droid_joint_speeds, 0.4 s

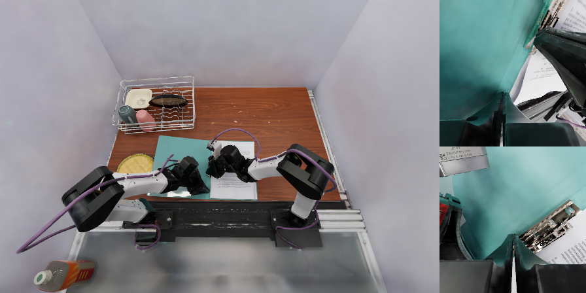R joints 53 104 41 28 -14 18, 213 63 32, 28 78 -56, 74 -54 -40, 0. L joints -46 78 21 -2 13 -73, 130 67 13, 18 -52 -84, 35 -76 55, 0. Camera -110 11 854, 48 0 -88, 0 -100 0

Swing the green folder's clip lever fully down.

[0.01, 0.00, 0.01, -0.02, 0.01, 0.00, 1.00, 0.00, 0.00, 0.00, 0.00, 0.00, 0.00, 1.00]
